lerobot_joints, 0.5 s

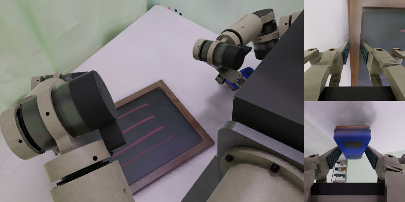R joints 159 -103 9 80 74 -136 -151, 216 -299 57, -24 -60 -77, 93 -37 0, 55. L joints -38 112 -118 65 19 52 -26, 479 249 28, 0 1 -100, -31 -95 0, 25. Camera 43 396 861, 36 -44 -82, -78 -63 0
{"right_j1.pos": 158.8, "right_j2.pos": -102.6, "right_j3.pos": 8.9, "right_j4.pos": 80.4, "right_j5.pos": 73.6, "right_j6.pos": -135.7, "right_j7.pos": -151.4, "right_grip.pos": 73, "left_j1.pos": -38.3, "left_j2.pos": 112.1, "left_j3.pos": -117.5, "left_j4.pos": 65.2, "left_j5.pos": 19.3, "left_j6.pos": 52.4, "left_j7.pos": -25.6, "left_grip.pos": 33}

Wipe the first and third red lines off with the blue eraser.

{"right_j1.pos": 158.8, "right_j2.pos": -102.6, "right_j3.pos": 8.9, "right_j4.pos": 80.4, "right_j5.pos": 73.6, "right_j6.pos": -135.7, "right_j7.pos": -151.4, "right_grip.pos": 18, "left_j1.pos": -37.0, "left_j2.pos": 113.5, "left_j3.pos": -121.7, "left_j4.pos": 61.5, "left_j5.pos": 23.3, "left_j6.pos": 55.7, "left_j7.pos": -29.9, "left_grip.pos": 0}
